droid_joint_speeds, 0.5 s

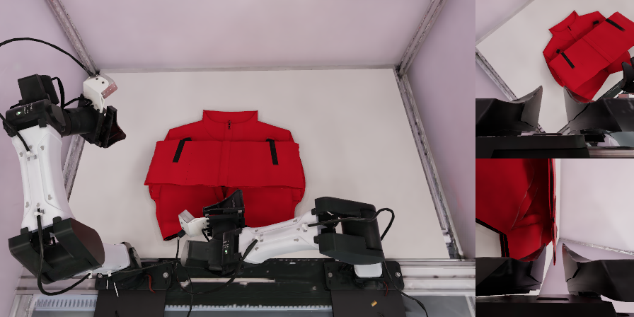R joints 88 109 67 -27 72 -18, 172 29 134, 95 9 -29, 29 -2 96, 30. L joints 20 78 84 -67 40 47, 305 326 272, 59 -48 -65, -62 -78 2, 42. Camera -170 -1 954, 49 3 -87, 0 -100 -3

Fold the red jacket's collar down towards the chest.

[-0.17, -0.11, 0.59, -0.73, -0.26, 0.47, 0.63, 0.00, 0.00, 0.00, 0.00, 0.00, 0.00, 0.49]
